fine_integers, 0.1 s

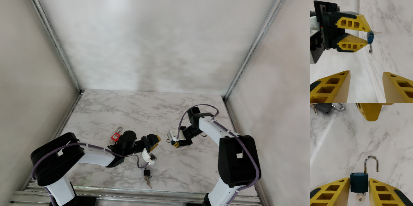R 298 -152 95, -5 57 -82, 92 35 19, 24. L 282 -63 122, 44 -85 -30, -7 30 -95, 40. Camera -86 -49 825, 67 2 -74, 5 -100 2
29758,-15236,9549,-14589,-22517,-6679,2394,28190,-6349,12203,-4548,22574,-16254,4049

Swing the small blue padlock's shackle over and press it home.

29018,-14853,10268,-14359,-22091,-6577,0,28226,-7840,12031,-3534,22426,-16529,4032
